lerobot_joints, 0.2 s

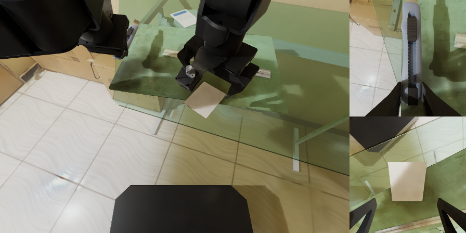R joints -108 20 112 -105 -73 55 55, 446 -50 58, 1 0 -100, 63 77 1, 89. L joints 84 -42 -89 124 84 72 -63, 551 165 58, 45 -7 -89, -16 -99 0, 29. Torso joints 180. Base. Camera 218 26 312, 50 0 -87, 0 -100 0
{"right_j1.pos": -108.4, "right_j2.pos": 19.6, "right_j3.pos": 111.9, "right_j4.pos": -105.0, "right_j5.pos": -72.9, "right_j6.pos": 55.4, "right_j7.pos": 54.9, "right_grip.pos": 89, "left_j1.pos": 83.8, "left_j2.pos": -42.3, "left_j3.pos": -88.8, "left_j4.pos": 123.7, "left_j5.pos": 84.0, "left_j6.pos": 72.1, "left_j7.pos": -63.3, "left_grip.pos": 29, "t1.pos": 180.0, "forward.pos": 0.0, "left.pos": 0.0, "turn_left.pos": 0.0}

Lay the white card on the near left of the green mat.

{"right_j1.pos": -106.2, "right_j2.pos": 20.1, "right_j3.pos": 111.9, "right_j4.pos": -104.6, "right_j5.pos": -70.4, "right_j6.pos": 56.2, "right_j7.pos": 54.4, "right_grip.pos": 90, "left_j1.pos": 83.8, "left_j2.pos": -42.3, "left_j3.pos": -88.8, "left_j4.pos": 123.7, "left_j5.pos": 84.0, "left_j6.pos": 72.1, "left_j7.pos": -63.3, "left_grip.pos": 0, "t1.pos": 180.0, "forward.pos": 0.0, "left.pos": 0.0, "turn_left.pos": 0.0}
